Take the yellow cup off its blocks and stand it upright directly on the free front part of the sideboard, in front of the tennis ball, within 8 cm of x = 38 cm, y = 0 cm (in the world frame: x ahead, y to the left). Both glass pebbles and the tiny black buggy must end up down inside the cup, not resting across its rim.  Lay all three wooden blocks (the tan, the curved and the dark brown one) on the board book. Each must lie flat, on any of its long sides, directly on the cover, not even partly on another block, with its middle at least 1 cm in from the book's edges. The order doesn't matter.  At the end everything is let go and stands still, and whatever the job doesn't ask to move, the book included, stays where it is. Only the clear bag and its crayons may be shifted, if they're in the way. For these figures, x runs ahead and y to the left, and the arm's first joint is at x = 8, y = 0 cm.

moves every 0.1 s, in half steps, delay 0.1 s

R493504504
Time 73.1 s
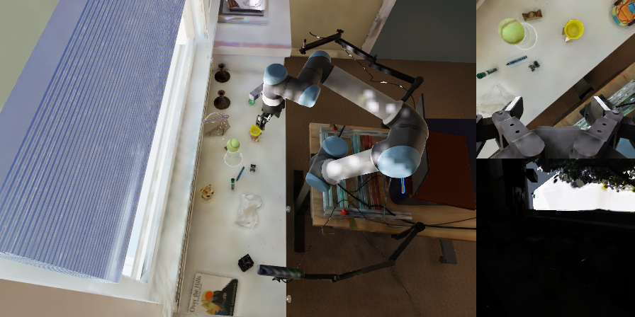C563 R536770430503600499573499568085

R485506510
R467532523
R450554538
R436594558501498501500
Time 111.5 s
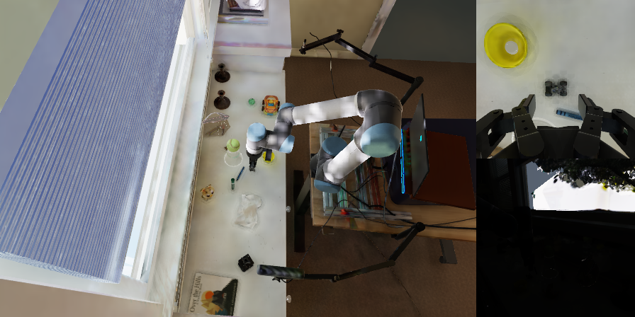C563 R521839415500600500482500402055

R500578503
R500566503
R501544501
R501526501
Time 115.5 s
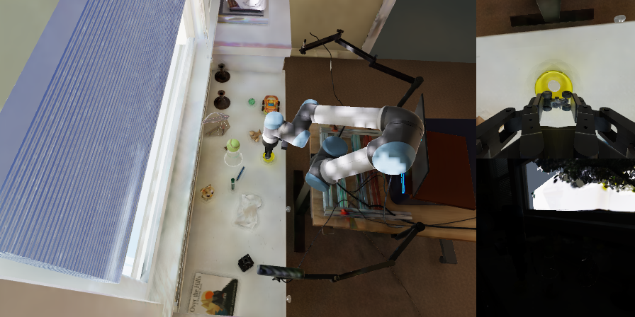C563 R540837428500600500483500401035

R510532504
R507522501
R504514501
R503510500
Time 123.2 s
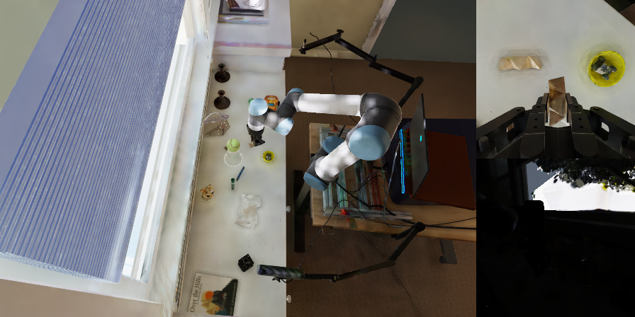C563 R523832439500600500549500413019

R463488265500526500490
R456490263500528500490
R453492263500528500490
R446494265500530500490
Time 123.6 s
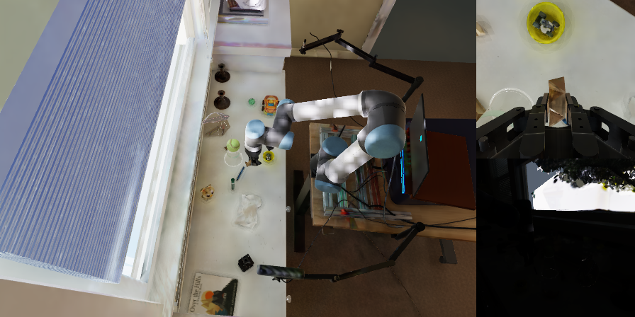C563 R518830407500600500539500408019

R442494264500530500490
R435496265500532500490
R432496265500532500490
R427496267500532500490
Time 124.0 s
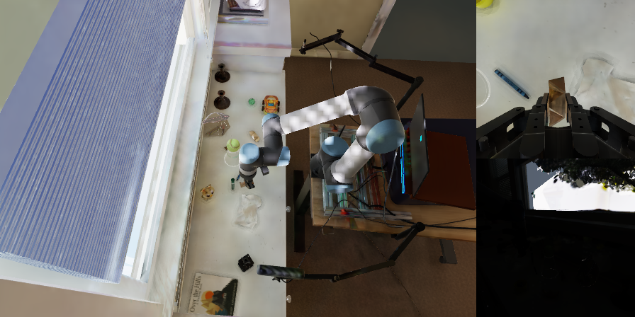C563 R510829380500600500526500404019

R423498268500532500490
R420498268499532499490
R419498270499532499490
R416500273499532499490
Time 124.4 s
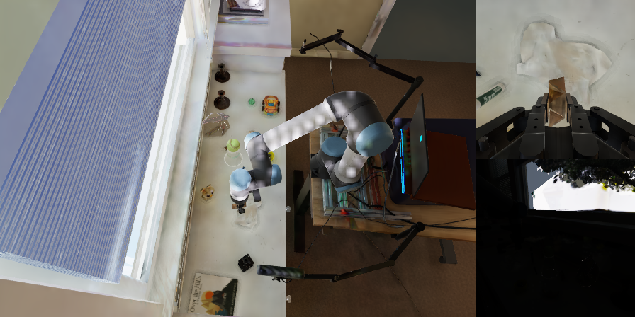C563 R501828352500600500513500401019

R415500271501532499490
R413502273501530499490
R412502274501530499490
R411506275501528499490
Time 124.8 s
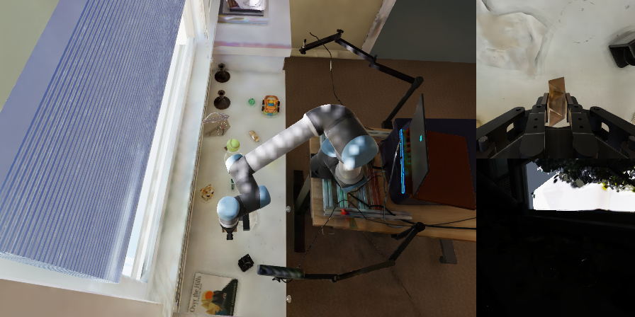C563 R491827329500600500502500400019

R408510275500526500490
R411522284500522500490
R414534292500520500490
R429556329501516499490
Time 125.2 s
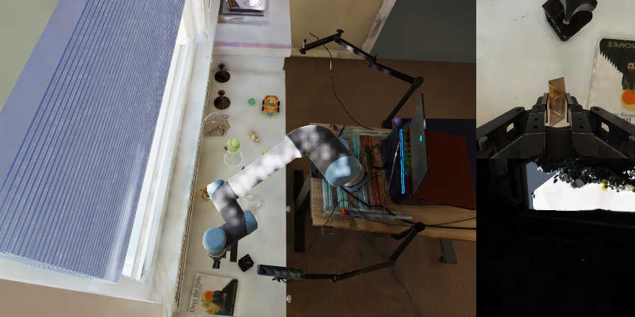C563 R478828299499600500490500401019

R442576361500514497490
R463590406500510497490
R478600442500506497490
R489588468
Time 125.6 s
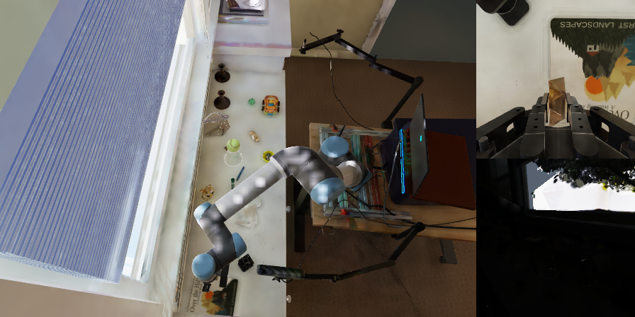C563 R472834284500600500485500401019

R495572485
R498550493
R501534496
R501524499
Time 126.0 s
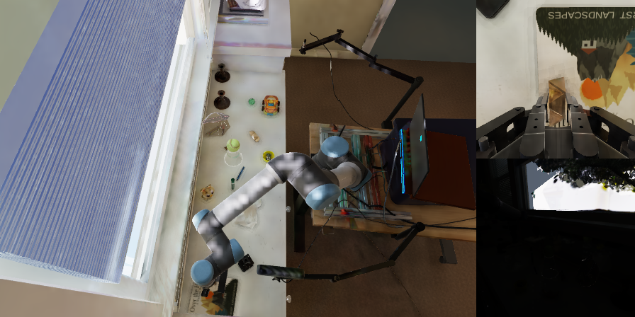C563 R471843282500600500484500401019

R504518499
R503514500500500500514
R503508500500500500511
R503504500500500500511
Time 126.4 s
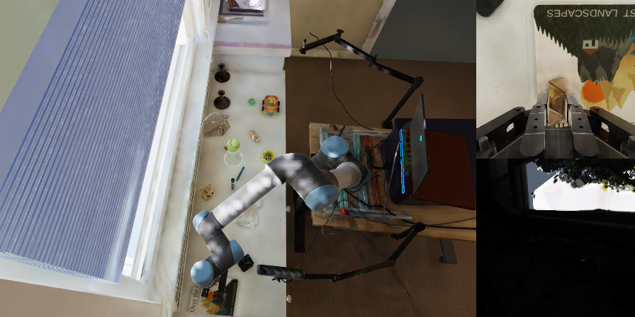C563 R471844281500600500484500401019

R501502501500500500511
R501502501501500499508
hold
hold
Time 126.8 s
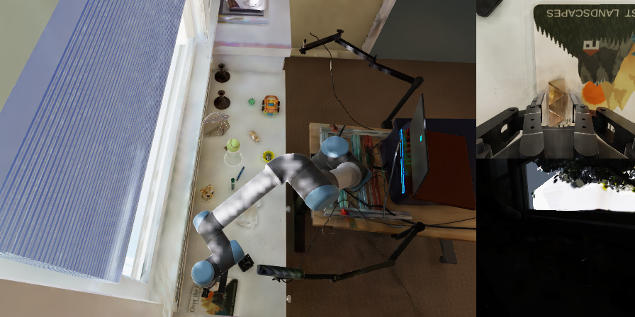C563 R471845281500600500484500401030

R500496500
R499494499
R499494499
R499496499
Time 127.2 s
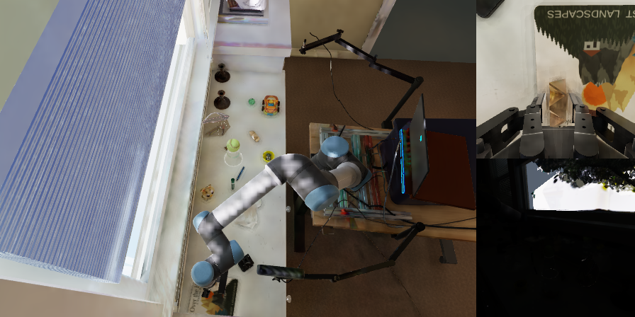C563 R471845281501600500484500401030

hold
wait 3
R499482501
R499462501
R503438511500498500500
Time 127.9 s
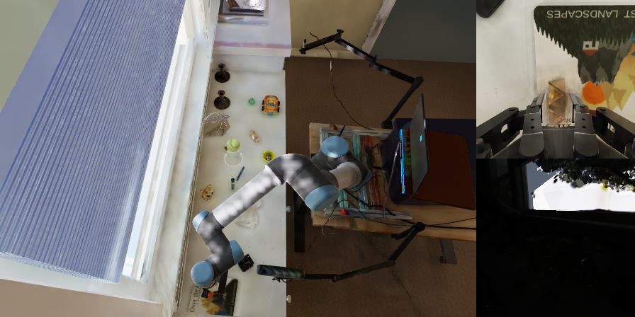C563 R471844281501600500484500401030

R507416521499494501500
R525414560499484501500
R537418597499476501500
R557434640499464501500
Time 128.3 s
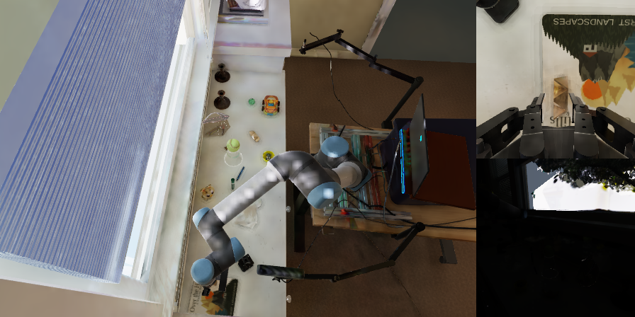C563 R473836285501600500488500401030

R573448673499454501500
R583464694499442501512
R590474706499436501512
R596482712499428501512
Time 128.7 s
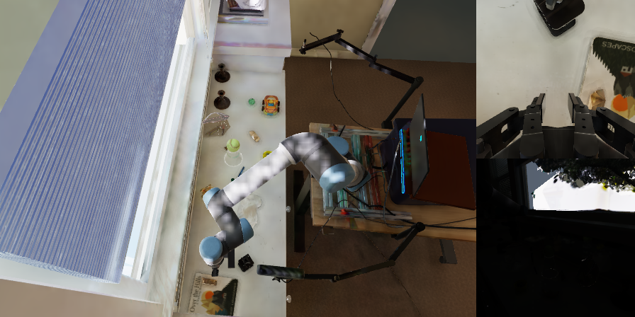C563 R481831305501600500508500400030

R599488714499424501512
R602490714500418500500
R602492714500414500500
R602494714500410500500
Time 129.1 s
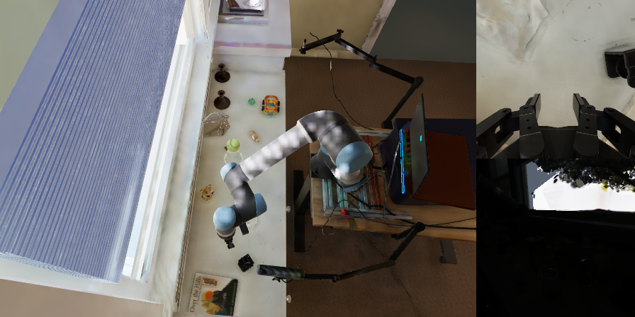C563 R493829331501600500539500408042

R603494713499408501500
R600494713499406501500
R600494713499406501500
R596494715499404501500
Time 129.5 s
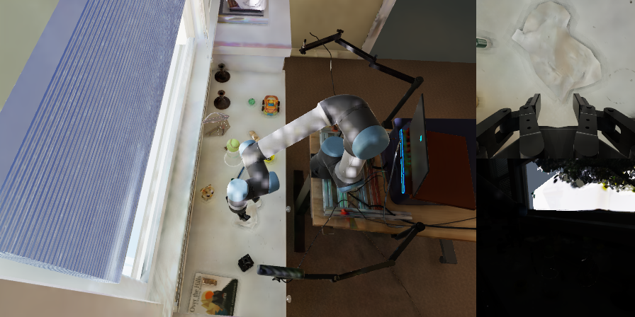C563 R505829356501600500571500430042

R595496716499404501500
R589496716499404501500
R585496718499406501500
R576498721500406500500
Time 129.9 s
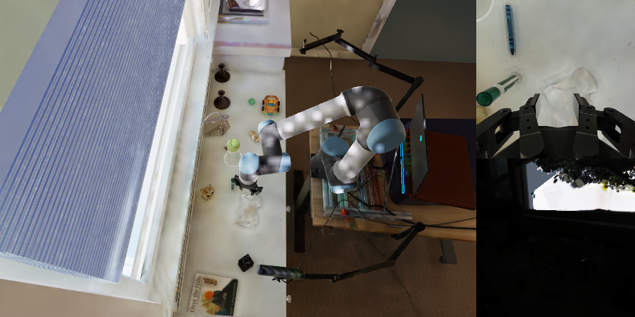C563 R514828379500600500591500459042

R569498722500408500500
R560500724500412500500
R551500727500414500500
R541502728500420500500
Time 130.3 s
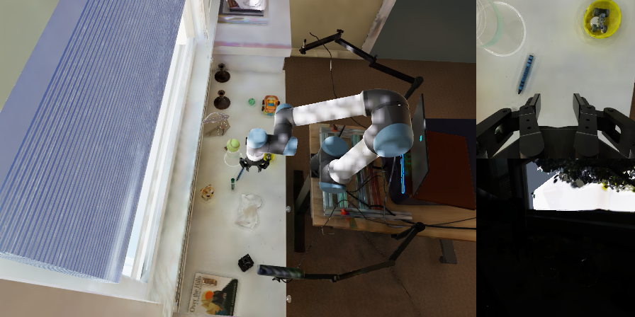C563 R521828406500600500600500496042

R533504728500422500500
R523510727500430500500
R516514726500434500500
R510524703500444500500
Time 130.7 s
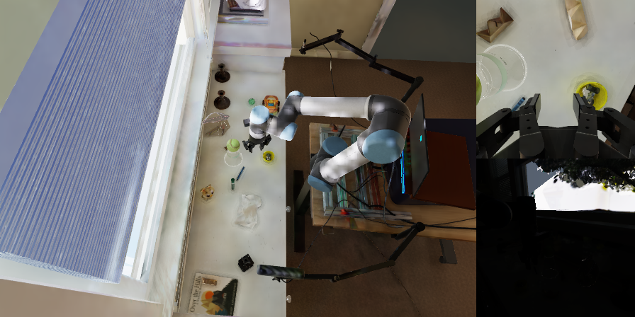C563 R525828436500600500595500532042

R505532685500454500500
R501540640500466500500
R501546603500476500500
R498536565500486500500
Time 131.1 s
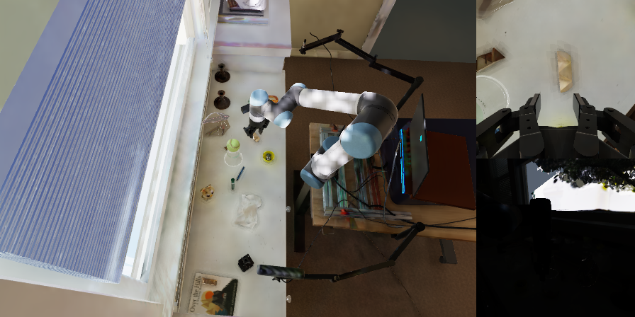C563 R525832455501600500588500547042

R499526538500492500500
R500516520
R502508510
R501504504
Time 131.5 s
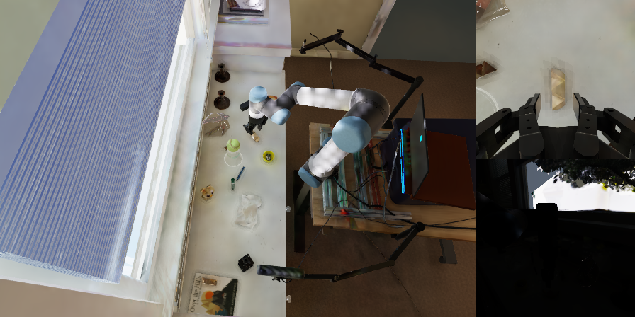C563 R525835461501600500586500552042

R503502503
hold
hold
hold
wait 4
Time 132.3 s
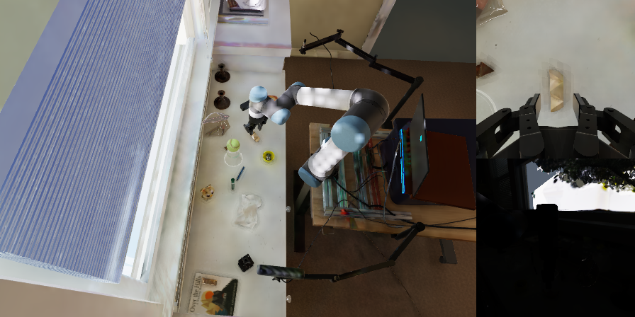C563 R525836461501600500586500552042

R500520500501498501500
R500542503501496501500
R500568503
R500586503500494500500
R501580501
R500568500
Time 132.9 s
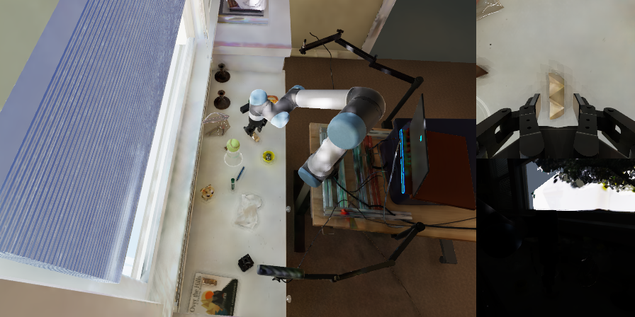C563 R525843462500600501585500553042

R501546499
R501530499
R501518499
R500510500
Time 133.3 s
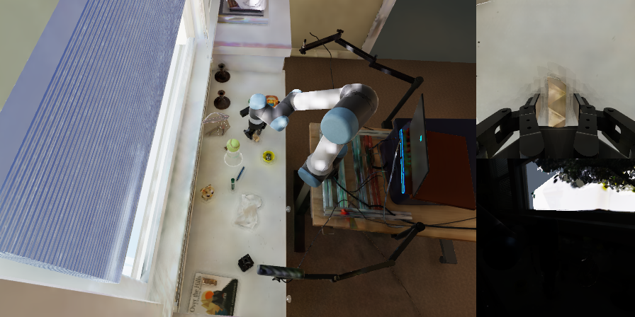C563 R525848462500600500584500554042

R500506500
hold
R500500500500500500460
R500496500500500500460
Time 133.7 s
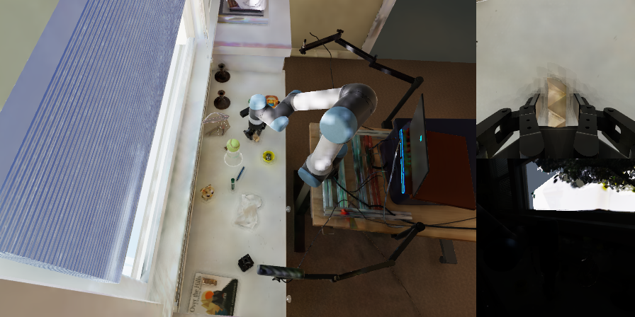C563 R525849462500600500584500554042

R500492500500500500460
R500486500
R500480500500500500469
R499474501500500500479
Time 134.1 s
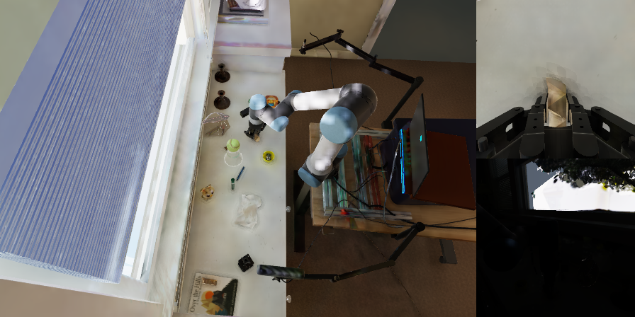C563 R526849461500600500584500554021

R499470501500500500479
R497468503500500500479
R497474503
R497480503
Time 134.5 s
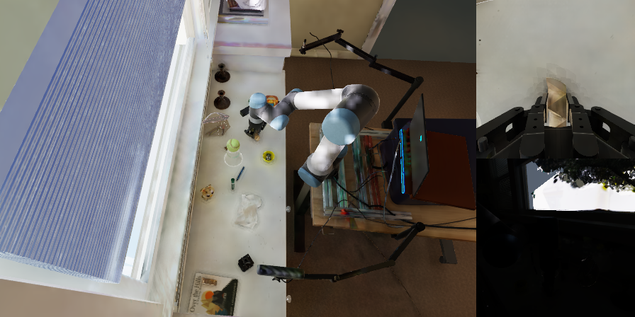C563 R526846461501600500584499554021

R497486503
R497490503
R497490503
R497492503
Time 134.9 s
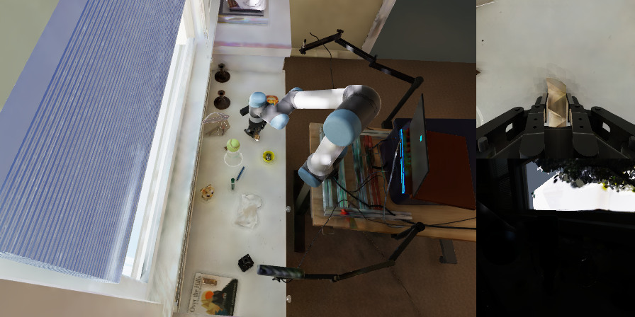C563 R526845461501600500584499554021

R499494501
hold
hold
hold
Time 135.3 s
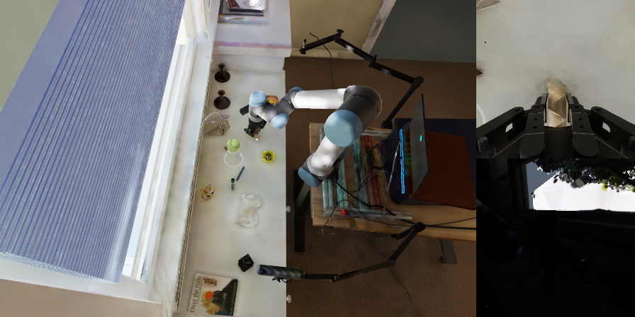C563 R525844462501600500584500554021

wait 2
R500482497
R500464492500502500490
R499436460500504500490
R497414428500508500490
R493408377500510500490
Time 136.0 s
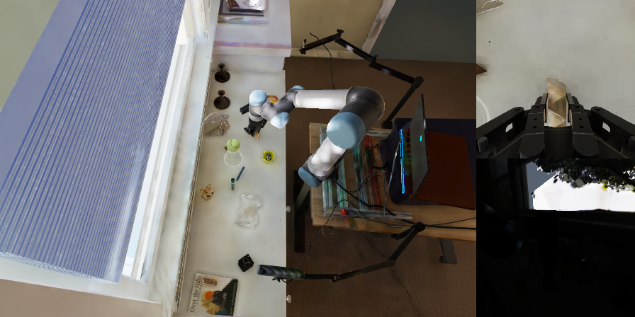C563 R526840460501600500584500553021

R490408338500514500490
R486420304500516500490
R483432284500520500490
R477444273500522500490
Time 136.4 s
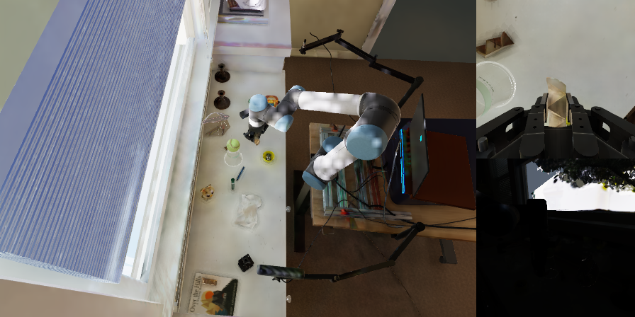C563 R524830443501600500587499549021

R473454266500524500490
R467462263500524500490
R463468262500526500490
R457474262500526500490
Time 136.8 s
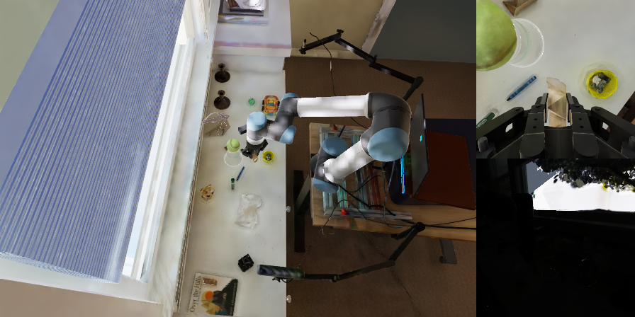C563 R521824416500600500592500540021

R453478260500528500490
R447484261500528500490
R442486261500528500490
R439492261500530500490
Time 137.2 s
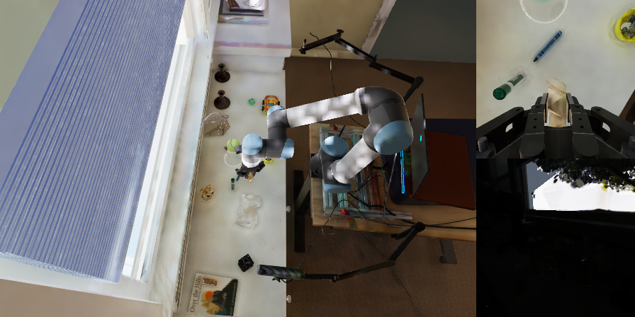C563 R515820388500600500596500529021

R437494262500530500490
R434498262500530500490
R434502262500530500490
R434506262499530499490
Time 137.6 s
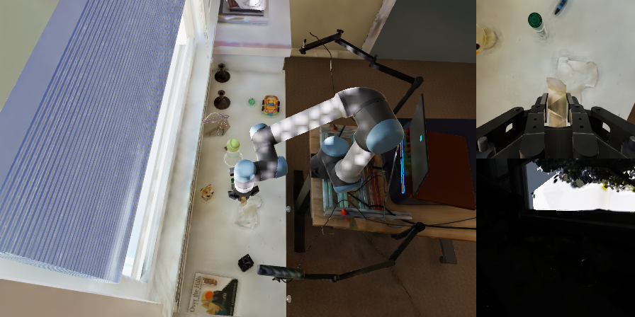C563 R505819357500600500599500515021

R436510264499528499490
R439516264499528499490
R440520262500526500490
R444524261501526499490
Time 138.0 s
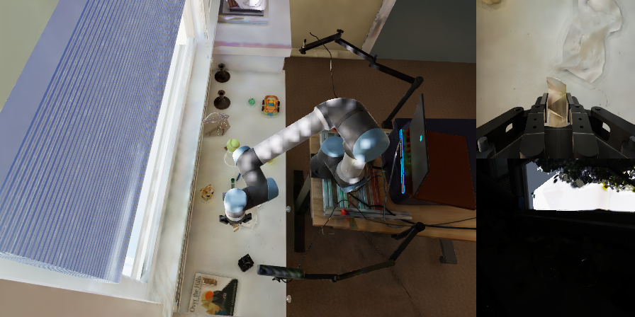C563 R498819333500600500600500505021

R447528261501526499490
R451536262501524499490
R453544263501522499490
R457558270500520500490
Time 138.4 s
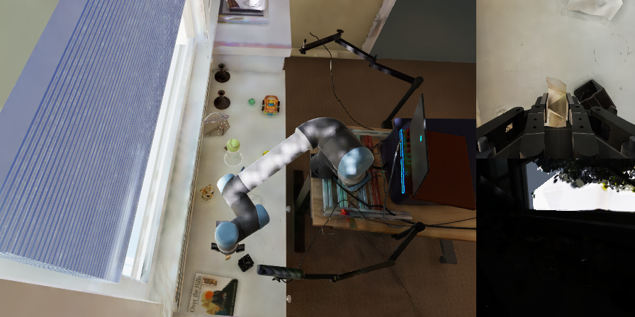C563 R491822305500600500600500494021

R462568277500518500490
R471586311500514500490
R479600343501510499490
R489608393501506499490
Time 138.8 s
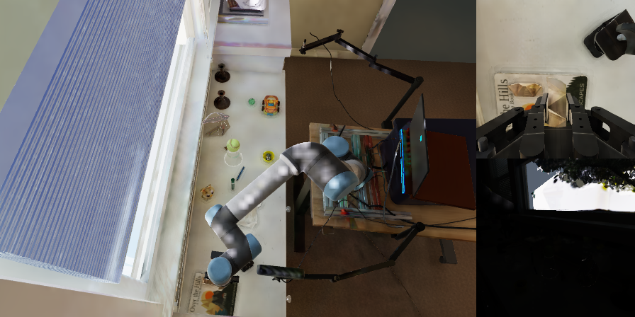C563 R485828279499600500599500486021

R496612432
R501594462
R502576480
R503552489
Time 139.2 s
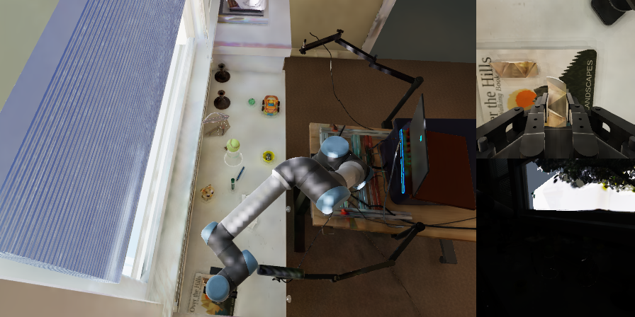C563 R484841269500600500599500484021

R503536494
R504524496
R506518497
R506516497501500499514
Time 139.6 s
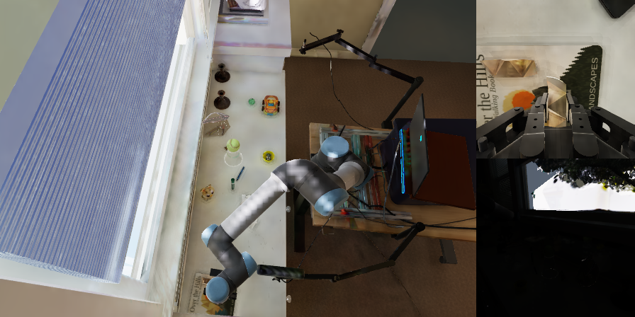C563 R483843268500600500599500484021

R507514498501500499510
R504510499500500500510
R503506500500500500510
R501502501500500500509
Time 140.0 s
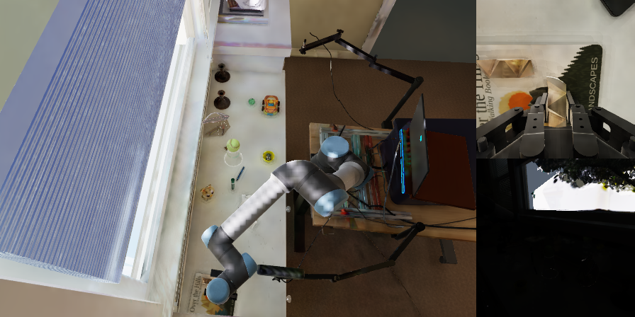C563 R484845268500600500599500484027

hold
hold
R499496501
R497496500
R499496499
R499496499
R499496499
R497496500
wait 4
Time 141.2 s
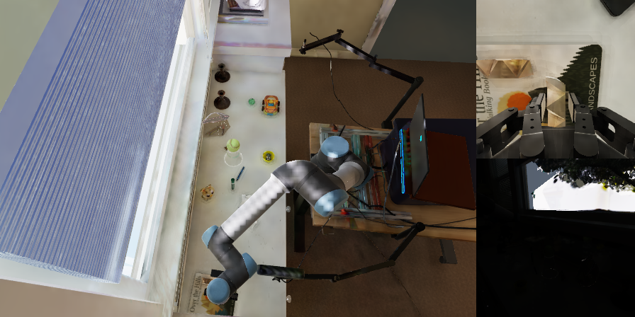C563 R484845268500600500599500484031

hold
R500482500
R500462500
R502436513
R502410524497502500500
R506400566497504500500
R508396605497506500500
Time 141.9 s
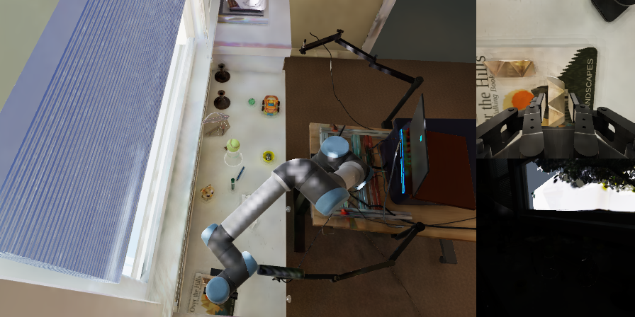C563 R484840269500600500599500484031

R511406650496508501500
R516416682496510501500
R518426703496512501509
R520434716496514501509
